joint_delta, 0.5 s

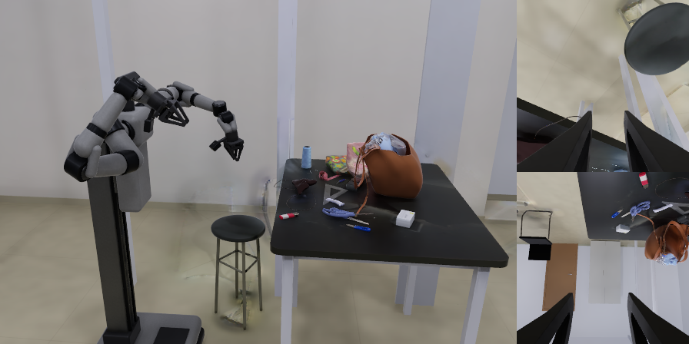R joints 50 95 134 -119 33 -66 -99, 320 -243 423, 79 0 -61, -2 100 -2, 44. L joints -33 86 -28 -138 -23 -16 -80, 429 234 139, 14 10 -99, -57 82 0, 26. Torso joints 701. Base. Camera 702 -1738 796, -8 94 -34, 100 9 0

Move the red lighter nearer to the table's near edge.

R500500500500500500500501 L500500500500500500500499 B525504500
